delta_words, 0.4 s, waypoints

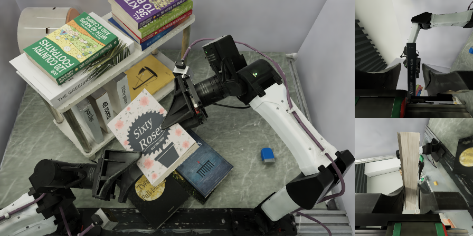R 1 573 325, -89 37 -28, 35 93 11, 25. L -56 602 244, 93 -33 -15, 35 93 12, 61. Camera 957, 3 86 52, 100 -4 0

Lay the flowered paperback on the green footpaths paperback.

R right 0 tipaway 0 close 11 L right 9 up 10 away 4 tipaway 1 tipright 1 close 10
